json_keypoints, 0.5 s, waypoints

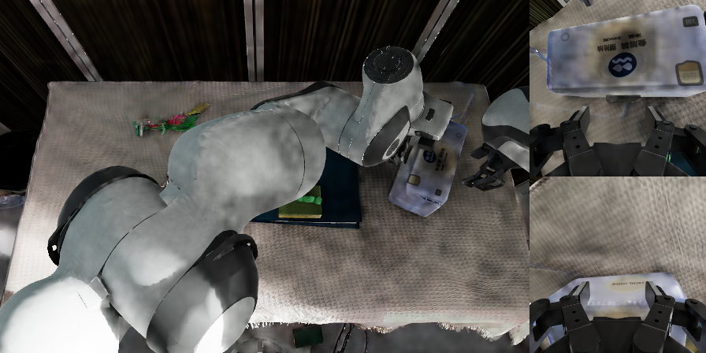R 555 -420 116, 6 15 -99, -94 35 0, 63. L 605 -276 110, 11 -40 -91, -90 34 -26, 63. Camera 201 4 851, 37 3 -93, 9 -100 1
{"right": {"points": [547.3, -438.7, 234.2, 593.5, -434.8, 116.0, 515.8, -405.9, 115.6]}, "left": {"points": [591.6, -228.2, 219.5, 567.7, -262.2, 99.6, 642.4, -290.2, 121.1]}}

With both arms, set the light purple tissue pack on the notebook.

{"right": {"points": [550.3, -437.6, 196.0, 596.8, -433.3, 77.9, 518.5, -404.9, 77.5]}, "left": {"points": [592.8, -231.4, 180.7, 568.4, -265.7, 60.9, 643.7, -293.3, 82.2]}}
